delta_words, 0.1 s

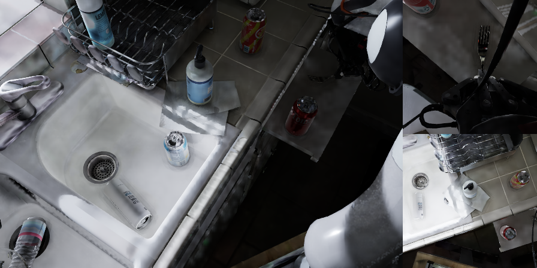R 426 811 676, -14 99 -1, -16 -1 99, 5. Camera 754, 0 87 50, 100 0 0

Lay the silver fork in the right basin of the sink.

R up 5 near 7 tipnear 1 ccw 1 close 5
